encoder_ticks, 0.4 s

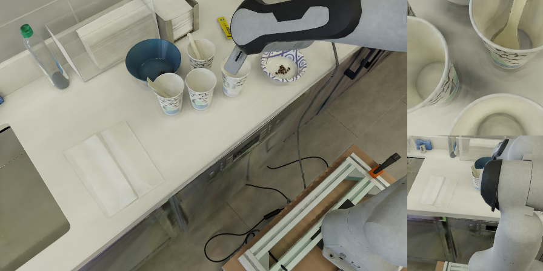R joints -4 -1 -2 -134 21 140 -1, 530 -26 166, 18 21 -96, 43 -89 -12, 26. Camera 173 396 780, 34 -29 -89, -64 -77 1
2007,2032,2028,522,2286,3644,2042,26

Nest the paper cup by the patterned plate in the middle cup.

1990,2058,2007,582,2178,3530,2166,27
